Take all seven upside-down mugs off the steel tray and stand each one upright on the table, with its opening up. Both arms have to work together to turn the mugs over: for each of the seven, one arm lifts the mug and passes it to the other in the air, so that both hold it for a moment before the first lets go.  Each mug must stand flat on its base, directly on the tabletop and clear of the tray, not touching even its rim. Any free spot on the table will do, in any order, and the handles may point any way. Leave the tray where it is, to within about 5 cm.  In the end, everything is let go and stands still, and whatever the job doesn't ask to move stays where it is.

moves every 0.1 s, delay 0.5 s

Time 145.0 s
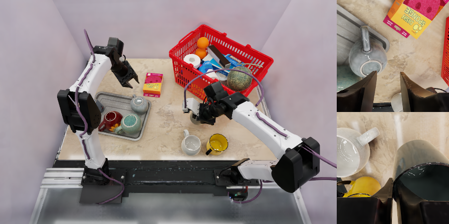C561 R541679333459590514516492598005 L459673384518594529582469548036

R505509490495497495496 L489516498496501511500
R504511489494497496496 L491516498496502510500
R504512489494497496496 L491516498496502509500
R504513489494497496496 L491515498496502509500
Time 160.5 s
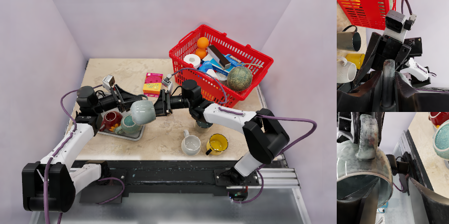C561 R482655332401514499513592537046 L476645344588509547509400502018

R499497501
R499498501
hold
hold
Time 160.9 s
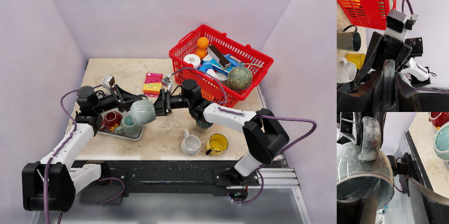C561 R481654333401514499513592537046 L476645344588509547509400502018

hold
hold
hold
R500502500500500500460
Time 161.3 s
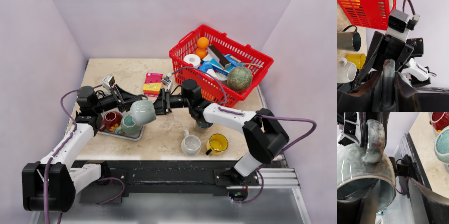C561 R481654333401512500511591539046 L476645344588509547509400502018

R500502500500500500460
R500501500500500500467
R501501499499500499493
R501501499499500499494
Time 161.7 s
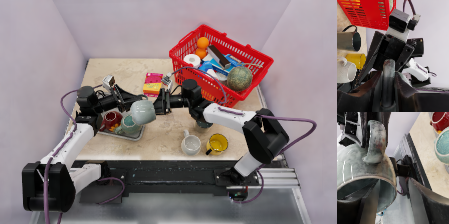C561 R481653333401512500511591539046 L476645344588509547509400502018

R501501500499500499494
R501501499
R501501499
R501501499
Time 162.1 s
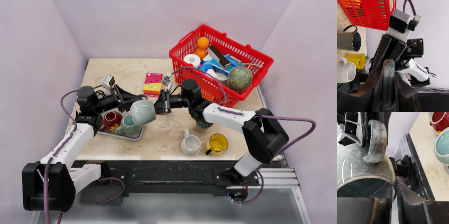C561 R481654333401512500511591540007 L475645344588509547509400503018

R501501499
R500501499 L500499499501500500540
R501501500 L500499499501500500540
R501500500 L500500499501500500540
R500494500502500503494 L500503499499500500529
R499492500503500503494 L500504498499500500525
R499491501504499504494 L500505498498500500515
R499491500504499504494 L500505498
R499492500504499504494 L500505498
R499493500503499503494 L500505498
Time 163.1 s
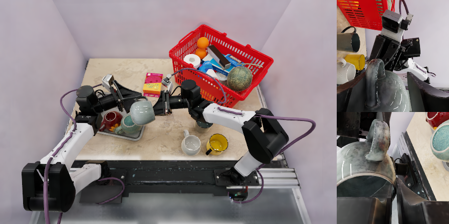C561 R481656333401516501515592536007 L475644345588508548509400501063

R509496502 L491504498
R518499504 L481504499
R523503503505501496494 L468505500495497501500
R525505503509503491494 L459506501493494502500
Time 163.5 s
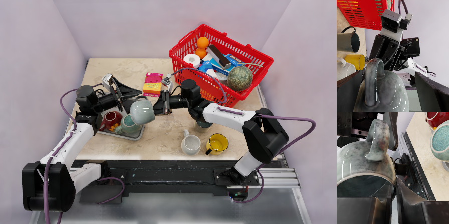C561 R481656333401515501514592537007 L475643345588508548509400500083

R519501499510502491494 L469505499494495502500
R516503494513502487494 L472508502492493504500
R514509494515502483494 L472512508490489506500
R513516494516502479494 L467519514486486508500
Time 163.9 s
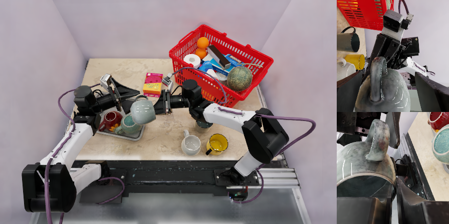C561 R482655334401513501513592538007 L472643345587508549508400500083

R512515494516501477494 L462524519484484510500
R509508494513500482494 L471524516486487509500
R510507493513499482494 L470529517483488510500
R511508492513498481494 L468533517481487510500
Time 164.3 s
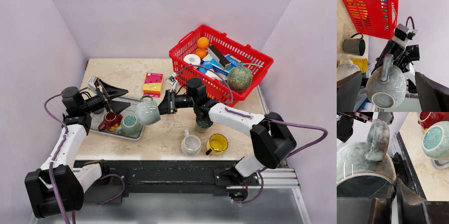C561 R487656334402520504520586546007 L461645347582513556510401508083

R510504493511498483494 L471528516484489509500
R510503492511497482494 L468529516483488510500
R511504491511496480494 L466530515481488511500
R511502492510497483494 L470525514483490510500
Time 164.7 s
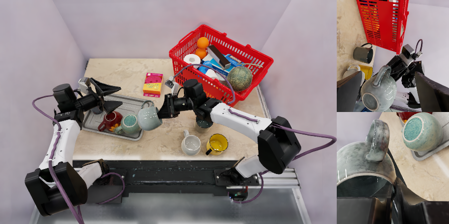C561 R490662333408538509536575556007 L451648351572524565515403520083

R511504491510496481494 L466526514481490511500
R514509491509496479494 L465529511479490511500
R512506493507497482494 L471524508482492509500
R512508493507496480494 L468526507480491510500
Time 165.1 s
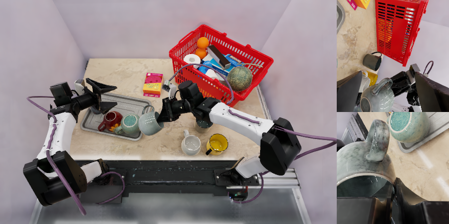C561 R491667331415552511547562563007 L443655356563539568519408535083

R514514493506497477494 L467527505478490510500
R516518492507496472494 L461527508475489512500
R518520491507496470494 L458529507473488513500
R521520491507497468494 L459530503470488513500
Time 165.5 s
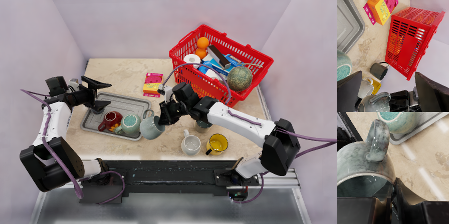C561 R492669328424564514553548570007 L434660362552554567522416550083

R523519493507497468494 L461530500469489512500
R524517494508498467494 L463529497469489512500
R526516495508498467494 L465529494468489512500
R527515496509498466494 L468528491467489512500
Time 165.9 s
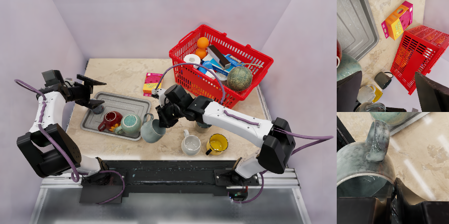C561 R493672326436575517558533574007 L424665366540568561523428565083

R529514497509498466494 L471527490466489511500
R529513498510498466494 L475527487466489511500
R530511499510498466494 L481526485466491510500
R529506499508498472494 L490521482472494508500
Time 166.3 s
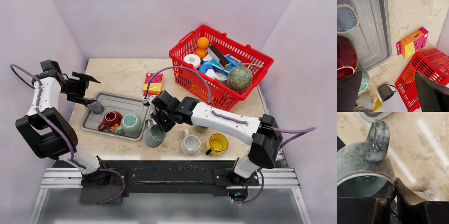C561 R494677324456587521561512578007 L413670371526584547523447582083

R529505500507499477494 L495518482477496506500
R528504501505499482494 L497516480481497504500
R526504502504500484494 L497514484484497504500
R525507501503499484494 L498515487486498503500
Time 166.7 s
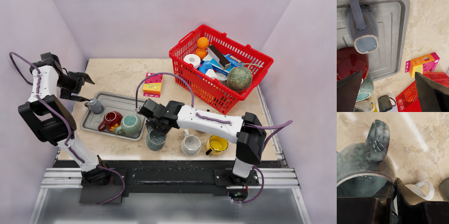C561 R495682322477594527560492580007 L403676373512595528518470594083

R524509500503499484494 L499515488487498503500
R524510499503499485494 L499514489487499503500
R523510499503499485494 L499514490488499503500
R523508499502499486494 L500511491489499502500
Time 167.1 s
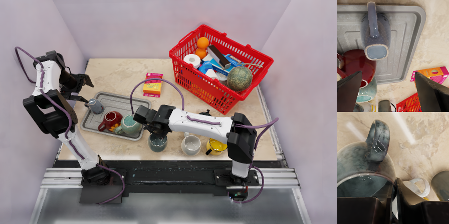C561 R496685322488594532557481580007 L400679372506599514515486598083

R524507499501499486494 L501509490490500502500
R525506499501499487494 L502507490491500502500
R525504499501499487494 L502506490492500501500
R525503499501499487494 L503506489492500501500
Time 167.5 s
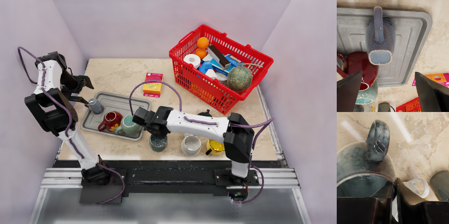C561 R496687322491594533556477579007 L399682371504600508514491599083

R525503499501500487494 L502506489492500501500
R524503498501499487494 L502506491492500501500
R522503496500499488494 L502505493494500500500
R519503495499499490494 L501503496497500500500
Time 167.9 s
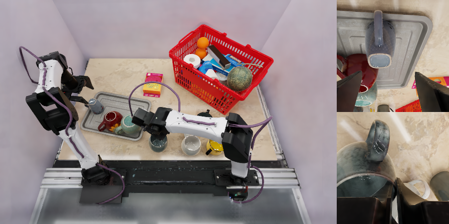C561 R496688322491594534556477579007 L399683372503600507513493599083

R514502495498499493494 L500500497
R508500497499499496494
R504500498
hold
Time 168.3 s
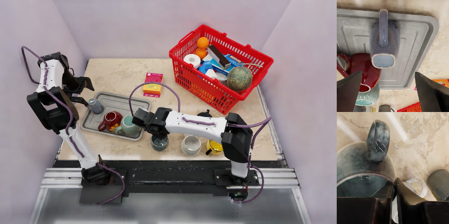C561 R498688323495593536556473578007 L399684370503600502513498599083

hold
hold
R498499500
R498499500
